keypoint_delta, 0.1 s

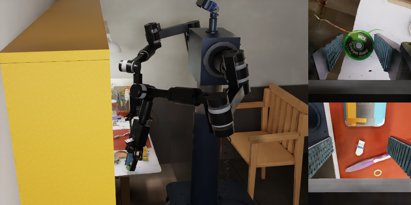R -83 818 1817, 0 100 0, -99 0 -16, 76. L -107 829 1449, -26 96 -13, -44 0 90, 46. Camera 866, 0 34 94, 100 0 0

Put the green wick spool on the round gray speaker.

R500500500504500501496500499 L500492500502499495497499505
